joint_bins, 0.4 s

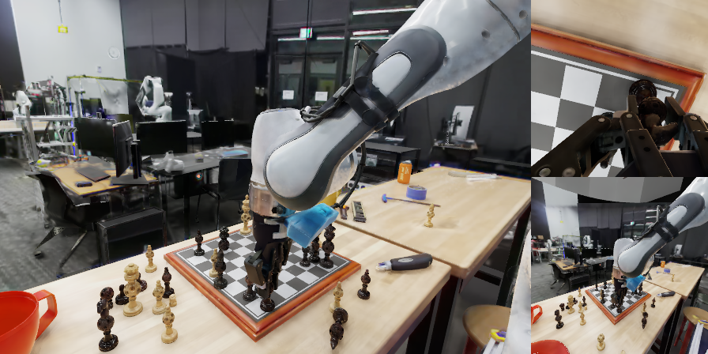R joints 8 -14 10 -152 4 140 0, 395 125 68, 0 0 -100, -26 97 0, 27. Camera 38 477 419, 71 -66 -25, -67 -74 4

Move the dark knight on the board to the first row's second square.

128 124 127 130 128 123 127 0
